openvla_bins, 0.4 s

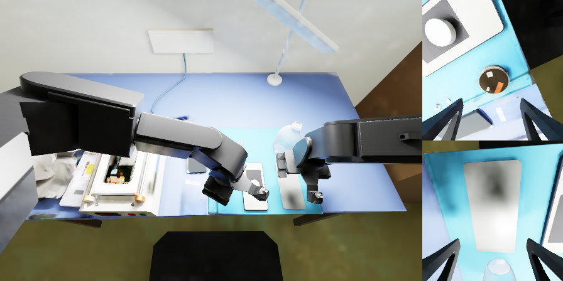R 247 101 560, 2 52 86, -100 -3 4, 83. L 35 127 527, -1 50 87, -49 75 -44, 71. Base. Camera 587, 0 -50 -86

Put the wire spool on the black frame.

121 100 99 127 137 142 214 127 135 129 126 128 131 184 128 128 128
